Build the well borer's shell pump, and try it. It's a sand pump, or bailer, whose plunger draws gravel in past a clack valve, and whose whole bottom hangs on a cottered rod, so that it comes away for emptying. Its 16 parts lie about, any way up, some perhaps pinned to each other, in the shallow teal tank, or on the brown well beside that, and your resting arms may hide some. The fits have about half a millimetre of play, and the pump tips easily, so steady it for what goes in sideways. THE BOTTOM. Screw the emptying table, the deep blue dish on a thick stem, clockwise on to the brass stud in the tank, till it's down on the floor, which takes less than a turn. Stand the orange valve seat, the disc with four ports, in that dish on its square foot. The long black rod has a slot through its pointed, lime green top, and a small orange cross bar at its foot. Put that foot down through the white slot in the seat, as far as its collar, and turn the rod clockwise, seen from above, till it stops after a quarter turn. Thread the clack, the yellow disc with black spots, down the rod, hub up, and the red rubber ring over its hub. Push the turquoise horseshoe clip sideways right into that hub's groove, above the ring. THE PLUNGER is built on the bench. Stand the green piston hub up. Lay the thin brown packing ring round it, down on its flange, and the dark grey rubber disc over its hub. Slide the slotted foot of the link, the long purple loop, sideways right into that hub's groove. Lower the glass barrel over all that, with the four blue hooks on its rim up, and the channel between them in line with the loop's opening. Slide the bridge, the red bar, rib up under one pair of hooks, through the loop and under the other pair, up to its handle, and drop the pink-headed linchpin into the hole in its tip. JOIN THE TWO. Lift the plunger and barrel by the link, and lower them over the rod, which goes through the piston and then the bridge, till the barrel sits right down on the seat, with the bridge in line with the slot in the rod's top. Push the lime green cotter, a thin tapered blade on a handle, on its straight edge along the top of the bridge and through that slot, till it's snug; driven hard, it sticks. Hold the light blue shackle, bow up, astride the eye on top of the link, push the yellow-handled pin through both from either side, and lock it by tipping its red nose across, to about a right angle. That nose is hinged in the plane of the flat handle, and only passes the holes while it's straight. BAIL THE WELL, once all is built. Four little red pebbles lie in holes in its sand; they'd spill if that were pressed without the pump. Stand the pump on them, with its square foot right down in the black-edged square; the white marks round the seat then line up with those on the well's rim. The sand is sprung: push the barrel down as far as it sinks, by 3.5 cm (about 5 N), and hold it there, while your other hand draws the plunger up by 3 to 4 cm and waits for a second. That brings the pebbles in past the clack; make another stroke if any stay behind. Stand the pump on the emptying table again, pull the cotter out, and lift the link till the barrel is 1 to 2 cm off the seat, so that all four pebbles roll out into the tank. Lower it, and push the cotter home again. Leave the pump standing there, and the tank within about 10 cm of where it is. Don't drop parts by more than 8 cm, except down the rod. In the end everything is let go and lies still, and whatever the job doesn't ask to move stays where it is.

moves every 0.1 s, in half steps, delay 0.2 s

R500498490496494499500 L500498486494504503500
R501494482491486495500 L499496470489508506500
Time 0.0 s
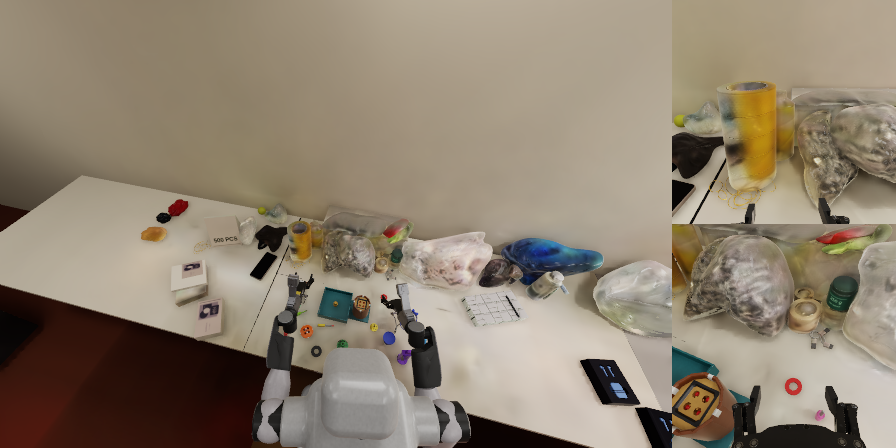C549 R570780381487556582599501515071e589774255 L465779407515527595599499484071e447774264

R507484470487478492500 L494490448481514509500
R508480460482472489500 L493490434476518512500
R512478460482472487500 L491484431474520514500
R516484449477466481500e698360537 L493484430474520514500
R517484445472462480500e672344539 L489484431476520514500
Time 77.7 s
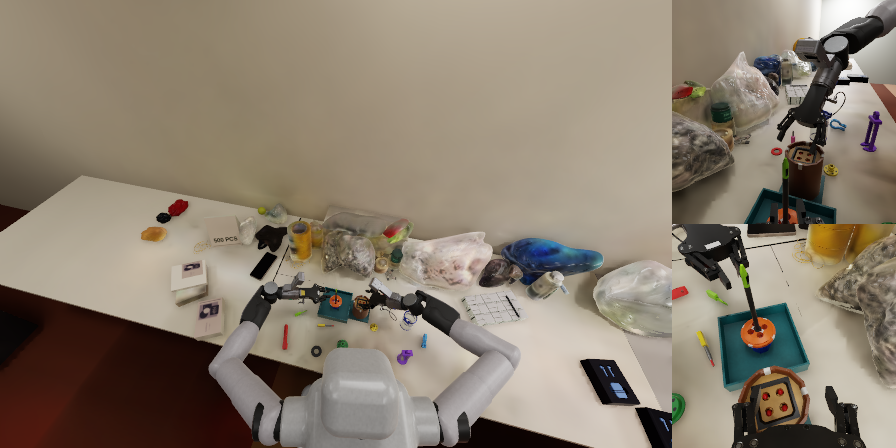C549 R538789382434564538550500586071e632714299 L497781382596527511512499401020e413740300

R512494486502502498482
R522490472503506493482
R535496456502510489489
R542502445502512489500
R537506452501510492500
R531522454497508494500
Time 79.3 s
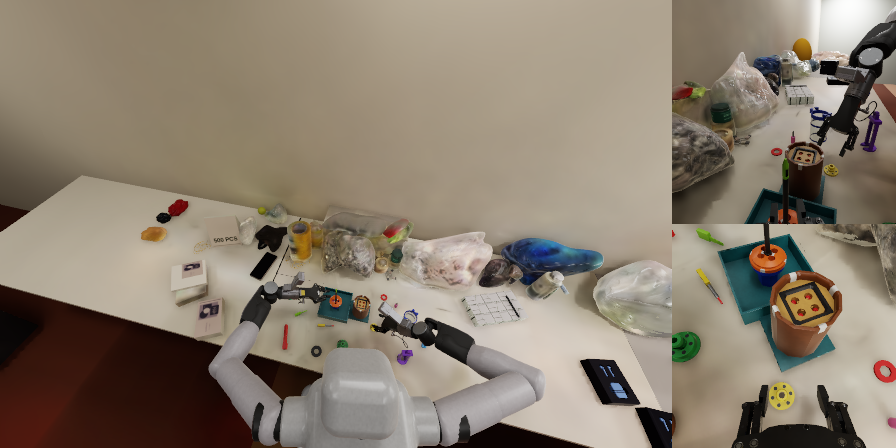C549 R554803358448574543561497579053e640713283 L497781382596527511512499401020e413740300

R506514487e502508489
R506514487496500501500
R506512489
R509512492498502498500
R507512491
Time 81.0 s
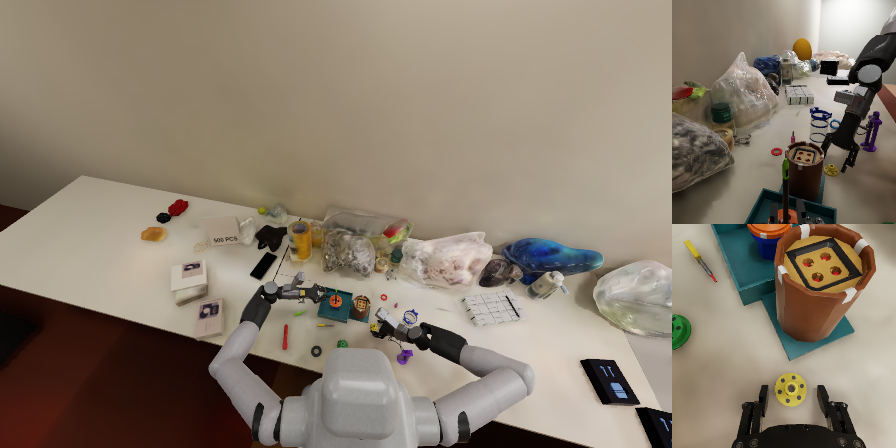C549 R552816357450576541562499579053e637718287 L497781382596527511512499401020e413740300

R496504501498500500479
R498502500500500500487
hold
hold
hold
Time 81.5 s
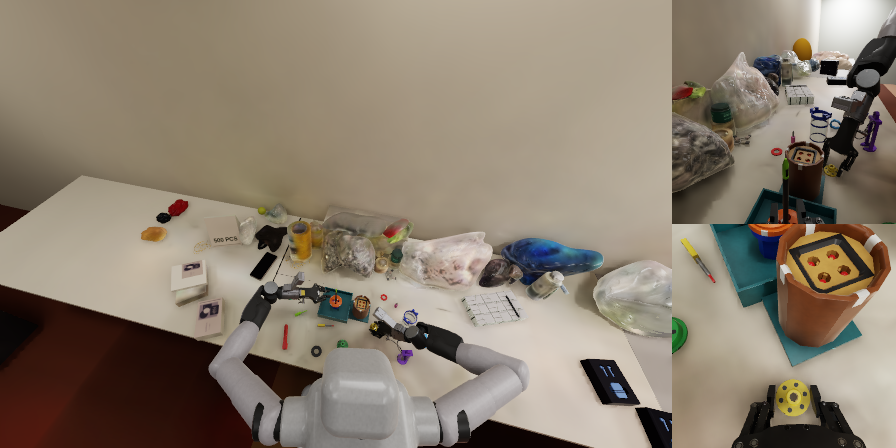C549 R551817358449576541562499579037e636719289 L497781382596527511512499401020e413740300

R500486500500500500506
R502470500
R499442504
R497424507
R497446509
R499476506
R500494502
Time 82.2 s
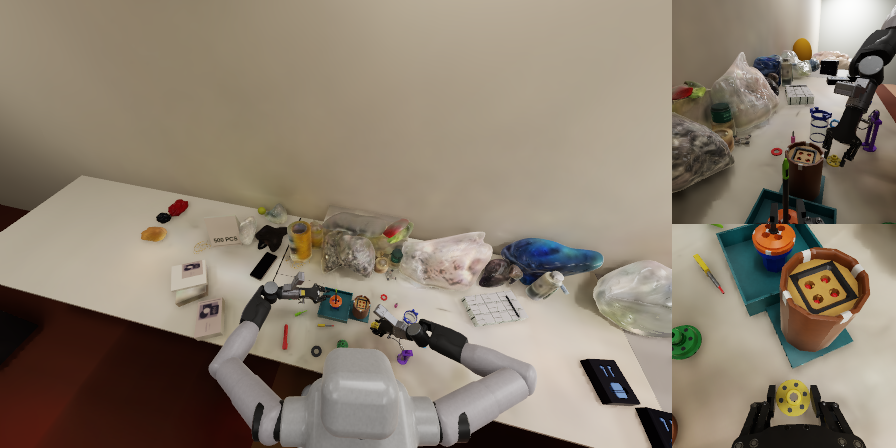C549 R551807358450576540562499579037e638716287 L497781382596527511512499401020e413740300

R498494502
R498494502
R498494502
R498496502
hold
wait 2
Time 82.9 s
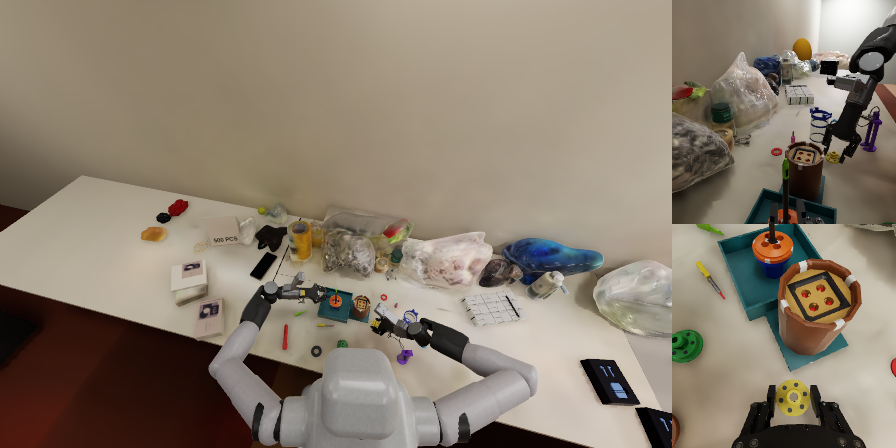C549 R551806358449576541562499579037e638715286 L497781382596527511512499401020e413740298

R498480498497504496500 L485524492502490500500
R495462497497506494500 L469548485502480500500
R492464501 L472546480498484500500
R487456508500504498500 L477538481498486498500
R482442511497508494500 L475538484502484498500
R472430515501506494500 L472548478500484498500
R461438520502506498500 L486528486500492498500
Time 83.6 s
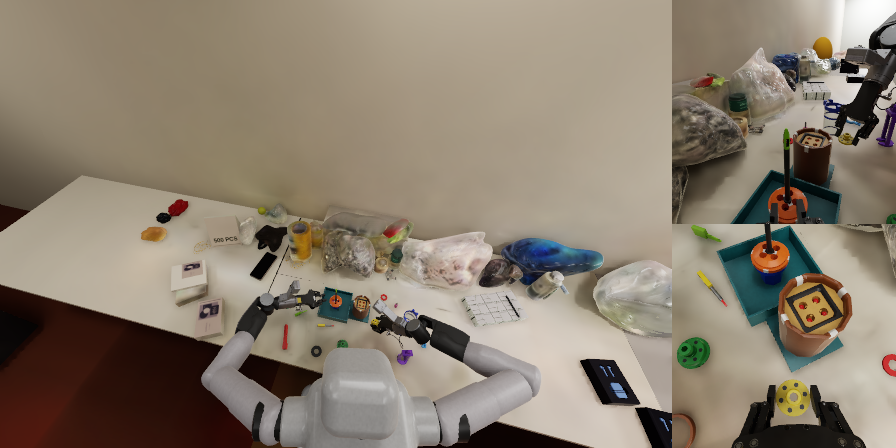C549 R549796358456580540567499575037e638713287 L490791380593526527527501404020e409742292

R454444530502506498500 L497508492
R452450530502504498500
R449452535502504500500
R449456539502506500500e468516550
R449458539504506499500e465518548
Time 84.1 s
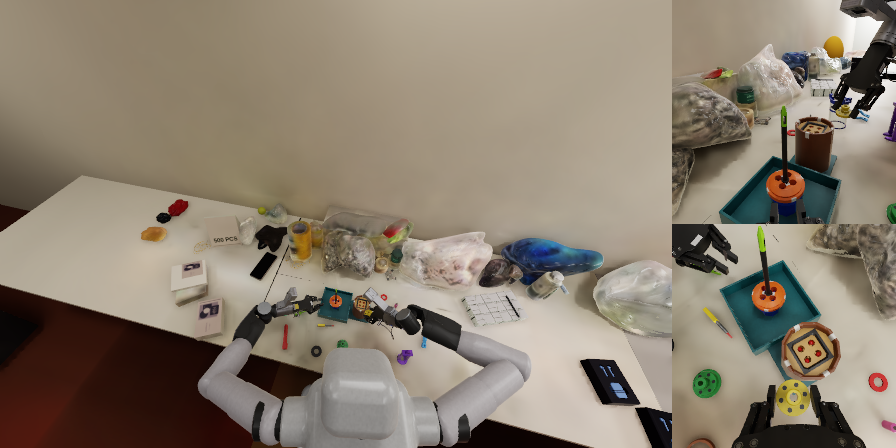C549 R539783364460581542571498570037e634713296 L489794378592525530531500405020e408743288

R447464535502504502500
R447464535500504502500
R451460536502506500500
R449458537502506500500
R447458537502506500500
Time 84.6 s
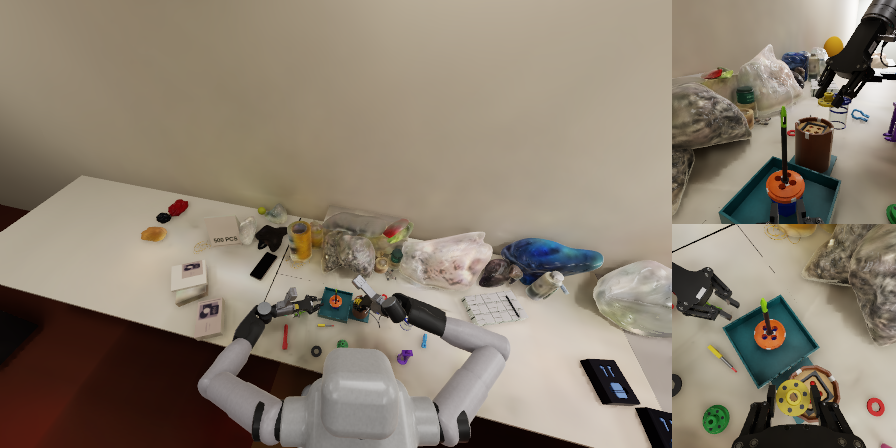C549 R527773373463581546575498566037e624715308 L489794378592525530531500405020e408743288

R449458539502506500500
R445464535504504501500
R445472533505502503500
R449480524503500506500
R465484520
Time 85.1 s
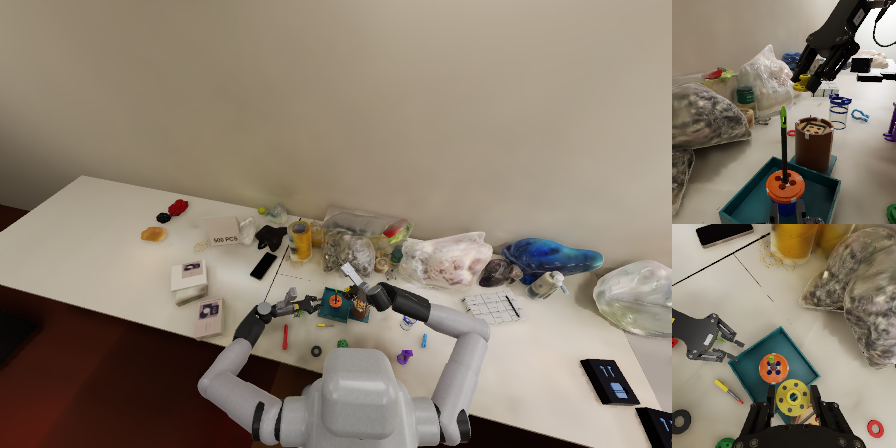C549 R514764381464580548578498563037e613713319 L489794378592525530531500405020e408743288

R470494513503500504500
R471502509503500504500
R475508506503500504500
R480508503503500504500
R488508502
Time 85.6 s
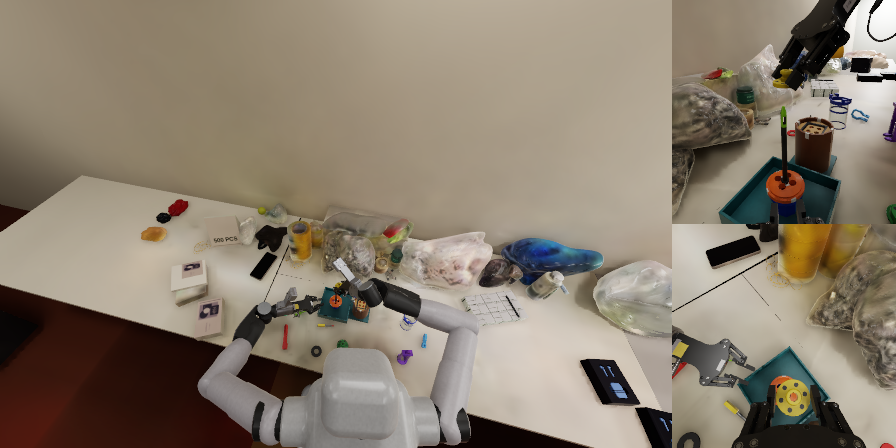C549 R506762385461577551578499562037e608714322 L489794378592525530531500405020e408743288

R494514499
R498518500
R500522498
R500522500e499520496
R500516498e500518498
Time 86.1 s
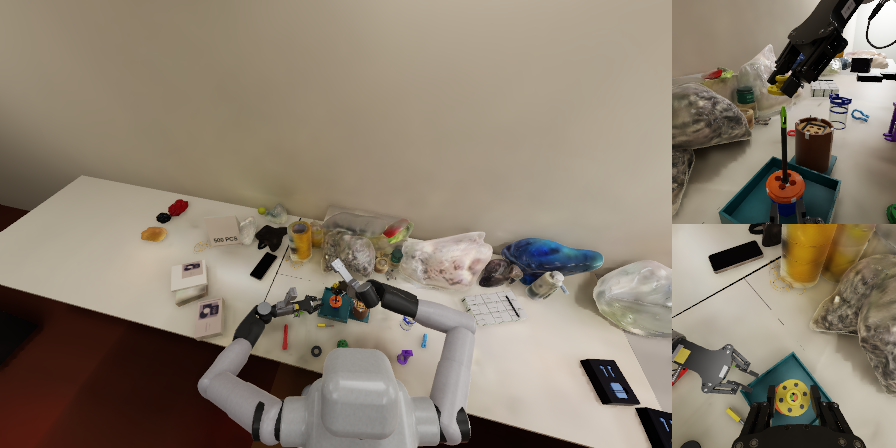C549 R505764385460576551578499562037e606715323 L489794378592525530531500405020e408743288

R500508498
hold
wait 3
R498508500
R498514500502498502500
R498514498
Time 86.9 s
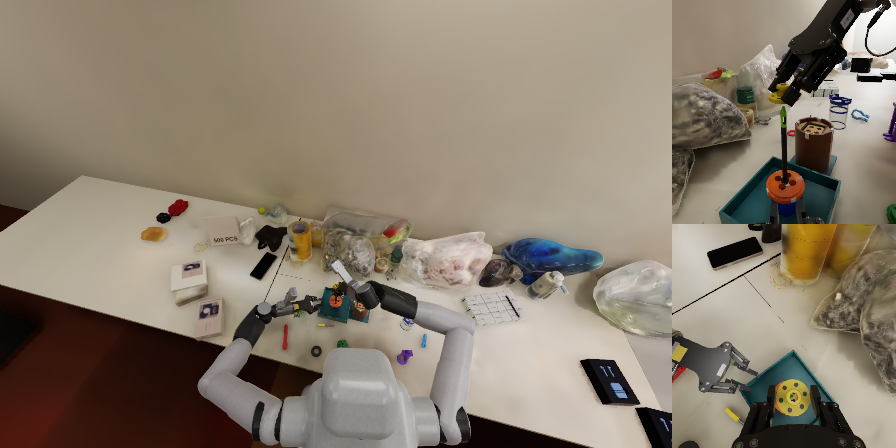C549 R505766385460576551578499563037e606718322 L489794378592525530531500405020e408743288

R503516495
R502514498
R502516498
R502516498
R502516500
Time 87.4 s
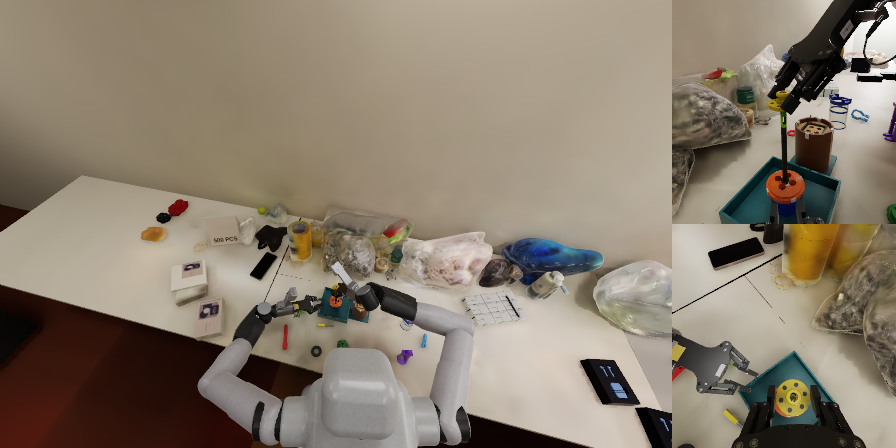C549 R504769385459575551577499563037e607719322 L489794378592525530531500405020e408743288

R502524500
R502530500
R502542498
R502548498
R499552496
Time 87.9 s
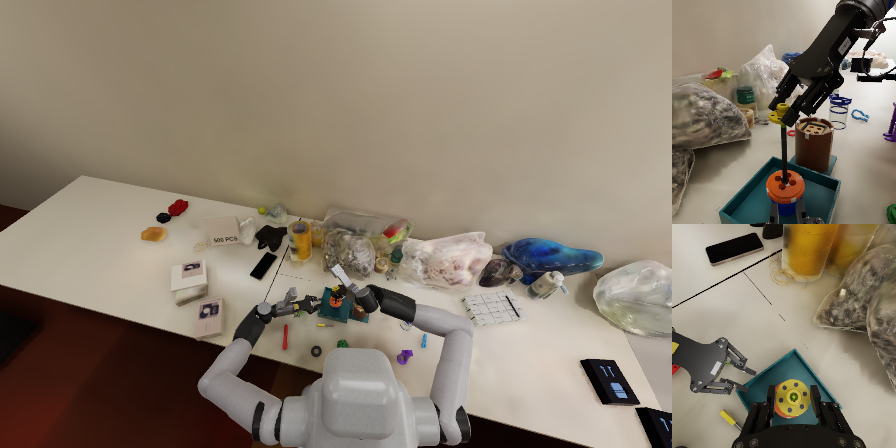C549 R505774385459575552578499563037e606721321 L489794378592525530531500405020e408743288

R499550496
R499550496
R501550496e495532493
R501550496e494532491
R499548496
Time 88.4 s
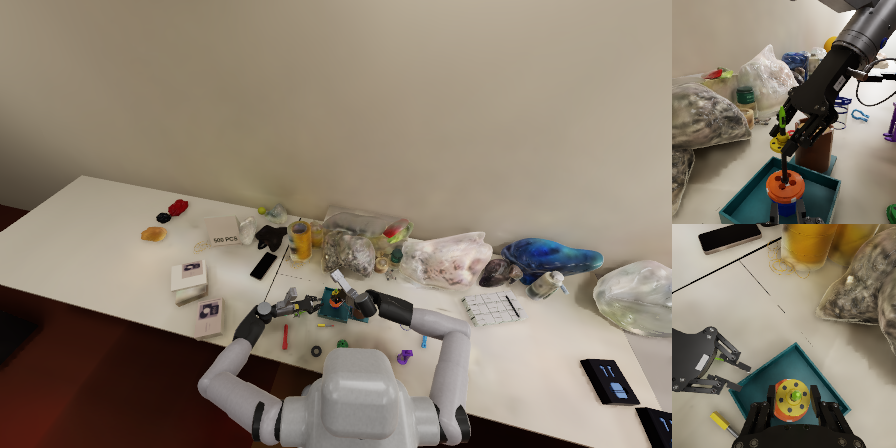C549 R505786386459575552577499563037e606726320 L489794378592525530531500405020e408743288

R498530498
R499528496
R498528498
R501532496
R499522496
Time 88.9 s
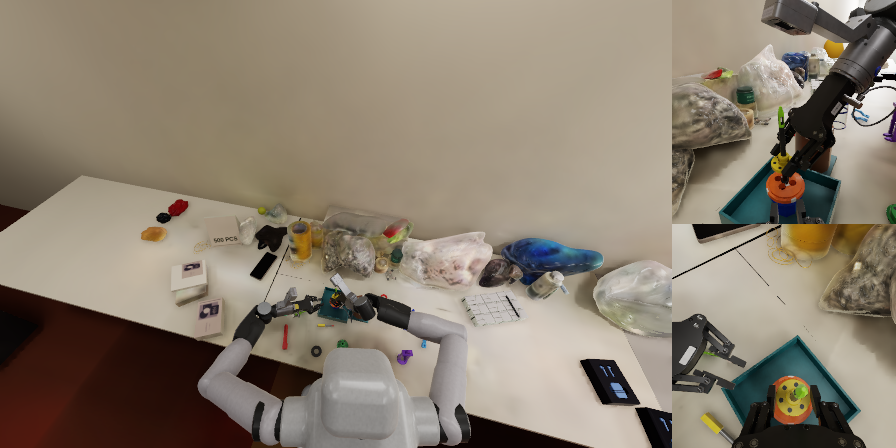C549 R504794385459575552578499563037e605730319 L489794378592525530531500405020e408743288

R500518498
R500518498
R500520498
R500514498
R500512498
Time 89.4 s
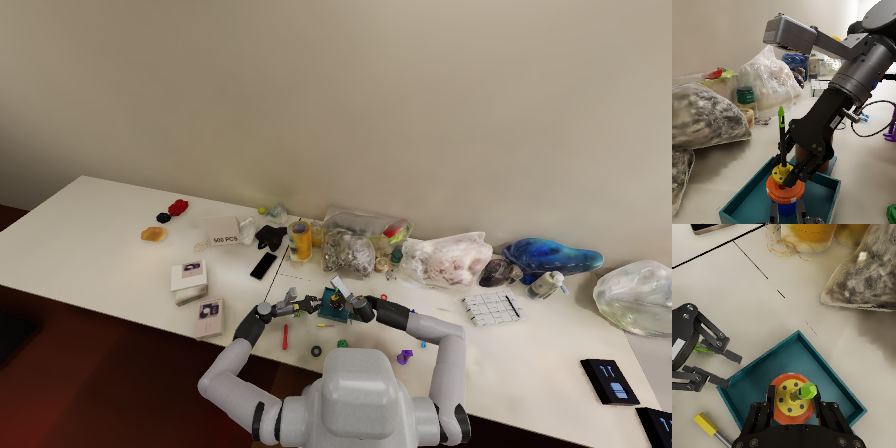C549 R505798385459575551578499563037e604732319 L489794378592525530531500405020e408743288

R500514498
R500512498
R500508498
hold
hold
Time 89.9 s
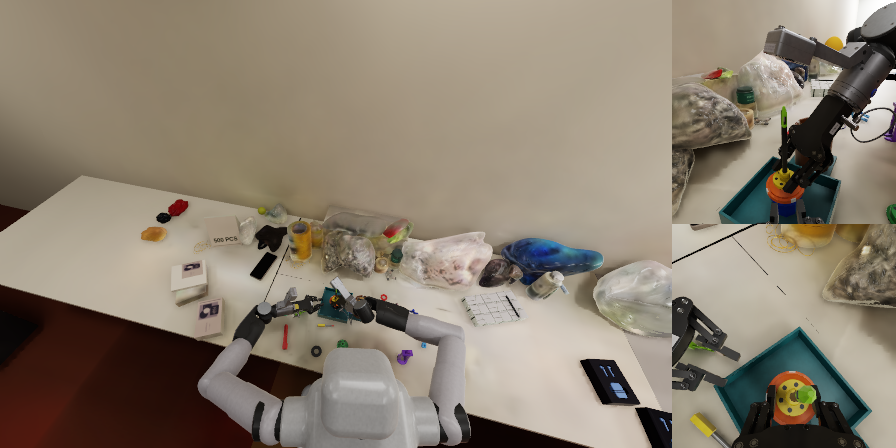C549 R505800385459575551578499563037e603732319 L489794378592525530531500405020e408743288

hold
R500502498500500500514
R500502498500500500510
R500500500500500500506
hold
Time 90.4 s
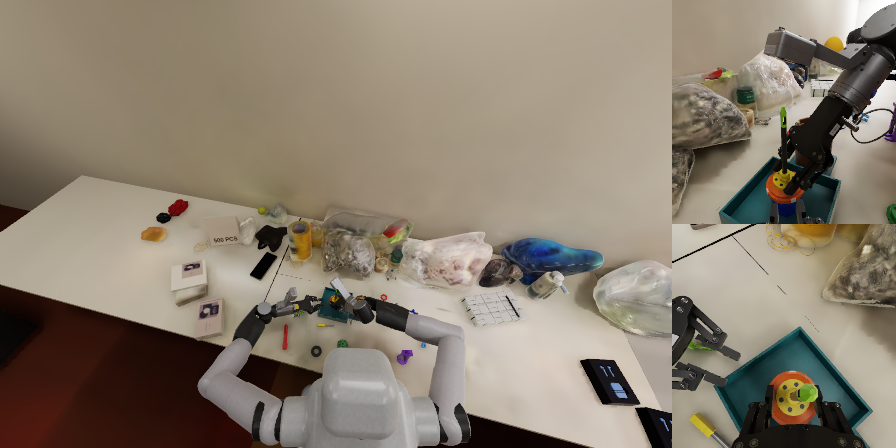C549 R504800385459575551578499563048e604732319 L489794378592525530531500405020e408743288

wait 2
R507488493
R512476484
R522458476
R529444469
R519462483
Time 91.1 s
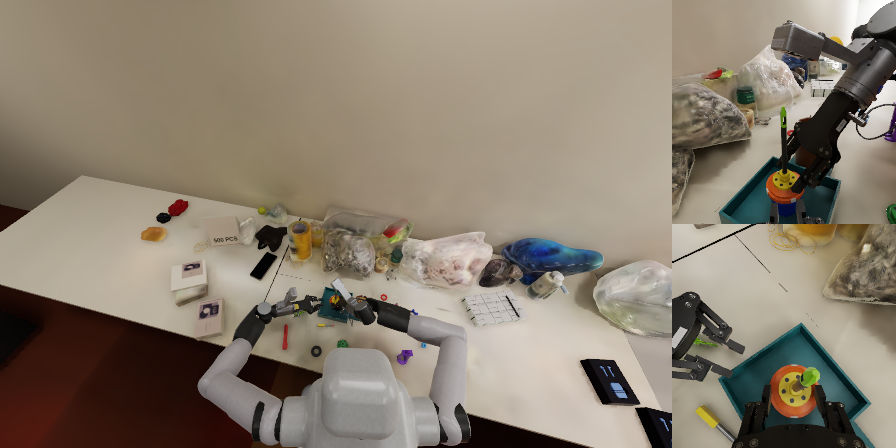C549 R506797381459576551577499563048e606731318 L489794378592525530531500405020e408743288

R508484497
R502496502
R502496502
R502496502
R500496502
R500498502
hold
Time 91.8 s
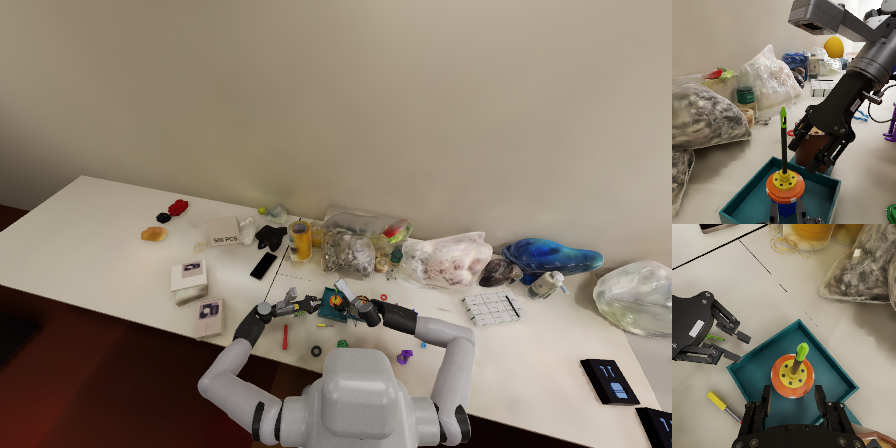C549 R509792379459575551577499563048e611729316 L489794378592525530531500405020e408743288

hold
R521492505
R539482506502498498500
R558474511503498495500
R565470512505498495500
R567472514505498495500
R567472512505498495500
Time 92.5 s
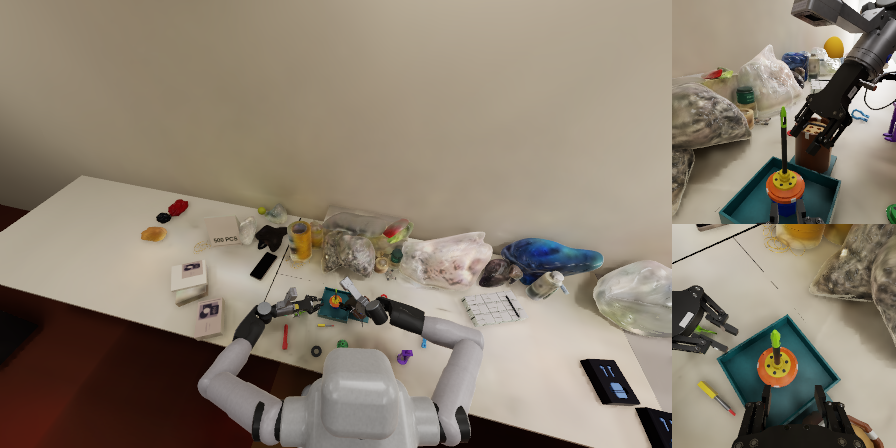C549 R519788380460576552576497564048e617725312 L489794378592525530531500405020e408743288

R569470511505498495500
R566472510503498495500e539486463
R571482513503496495500e536488460
R573494511501494496500
R575500510501494496500
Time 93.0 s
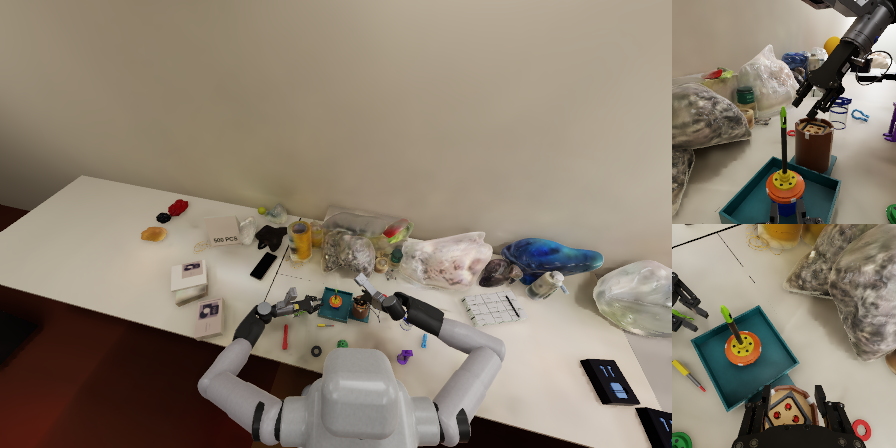C549 R535781383460575553574491567048e627719304 L489794378592525530531500405020e408743288

R571512515502492498500
R571528513500490498500
R569536513497490496500
R563542514496490499500
R559548517494488501500
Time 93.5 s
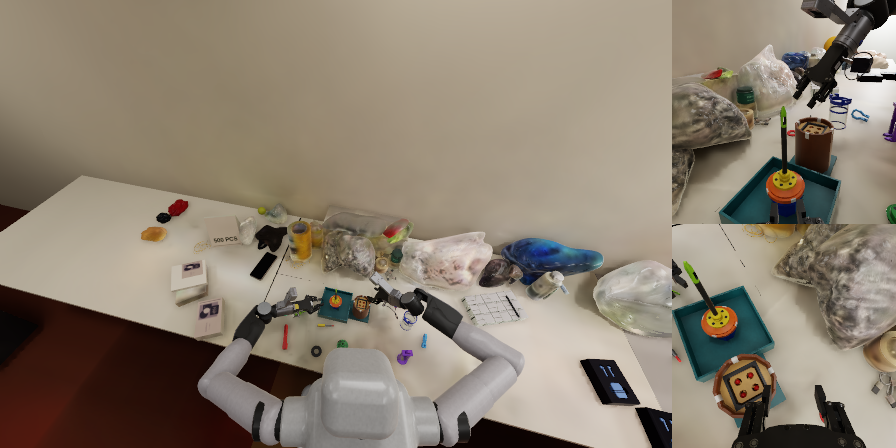C549 R551784386457576549566490574048e633716297 L489794378592525530531500405020e408743288

R559552515494490501500
R555554517496490501500
R549558514494488503500
R544558511492490501500e488524512
R530540507496494499500e491522508
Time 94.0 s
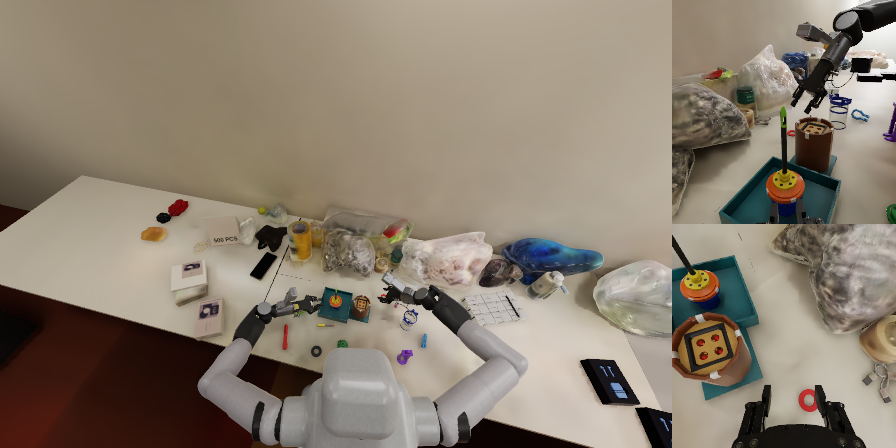C549 R564795390449576541557494582048e633716296 L489794378592525530531500405020e408743288

R519532507496496503500
R519530505496494503500
R523530506498496500500
R516528501498496500500
R514524500496496501500
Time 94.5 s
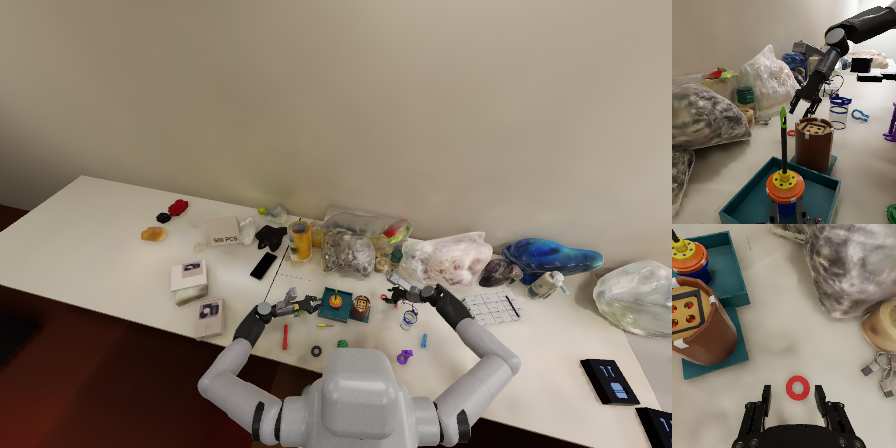C549 R571803393446576537553497584048e631720299 L489794378592525530531500405020e408743288

R512520500496496501500
R510518500
R508520499498496498500
R508520497
R508516499498496500500
